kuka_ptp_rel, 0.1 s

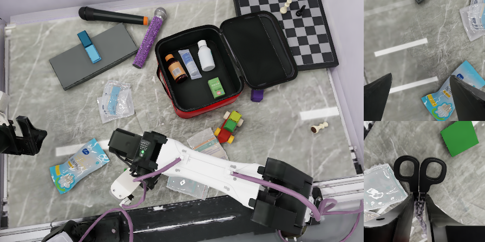R joints 62 121 95 -59 -23 -70, 163 77 68, -31 26 -92, 71 70 -4, 19. L joints 24 74 55 -35 26 31, 308 389 162, 66 -18 -73, -26 -97 1, 85. Camera 146 -5 767, 20 -2 -98, -14 -99 -1

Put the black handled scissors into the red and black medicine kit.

R: PTP_REL {A1 -0.01, A2 -0.12, A3 -0.13, A4 0.29, A5 -0.04, A6 0.00}
R: GRIP(12.3)
